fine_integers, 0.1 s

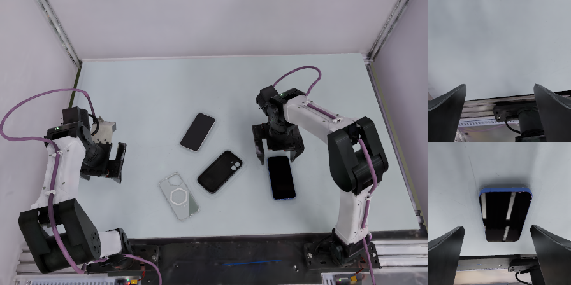R 291 -153 54, 0 -4 -100, 8 -100 4, 88. L 212 364 115, 19 -3 -98, -12 -99 1, 88. Camera -158 31 972, 48 1 -87, -1 -100 -2
29074,-15290,5436,31007,1233,0,8801,21161,36392,11488,31039,-1908,3017,8815

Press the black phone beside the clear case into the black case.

28463,-15689,5541,31338,1531,-409,8818,21154,36392,11507,31040,-1908,3025,8840
